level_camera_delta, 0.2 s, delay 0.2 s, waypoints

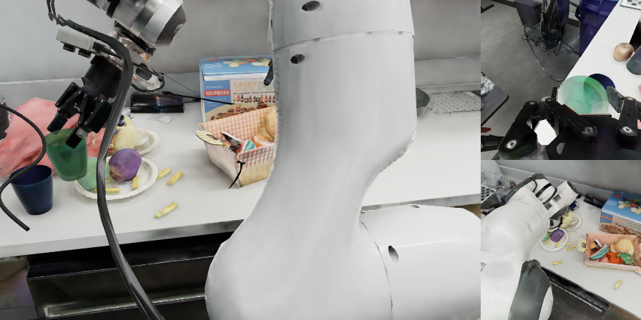R -333 363 727, -55 65 -52, -67 2 74, 78. Camera 727, 0 49 87, 100 0 0

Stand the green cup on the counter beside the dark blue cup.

R556535483502500503484
